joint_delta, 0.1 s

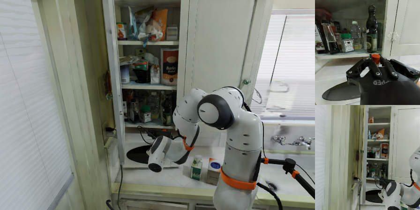R joints 12 4 2 -147 -120 103 -23, 577 -73 386, 73 -68 3, -68 -73 -3, 29. Camera -240 526 978, 77 -52 -37, -55 -83 0

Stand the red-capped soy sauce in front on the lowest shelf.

R501454502565559561396471
